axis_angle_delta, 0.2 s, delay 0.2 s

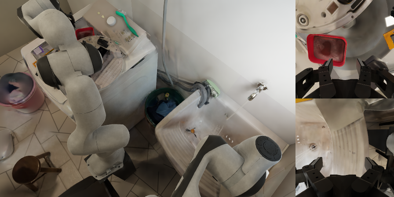R 327 -205 494, -2 -1 -100, -100 -3 2, 85. L 234 897 534, 26 8 -96, -87 45 -20, 48. Camera 28 -81 1300, 30 35 -89, 76 -65 0

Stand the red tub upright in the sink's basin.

left position: 0.5 -0.1 -2.2; gripper: 3.6
